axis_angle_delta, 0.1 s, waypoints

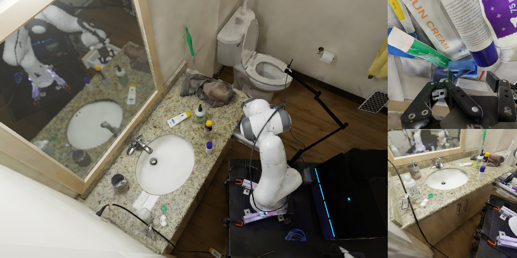R 512 90 -88, 10 38 -92, -97 24 -1, 64. Camera -328 379 1484, 46 3 -89, 6 -100 -1

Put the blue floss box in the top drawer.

position: 0.1 0.1 0.3; rotation: 0.07 -0.81 -0.59 0.4; gripper: 6.5
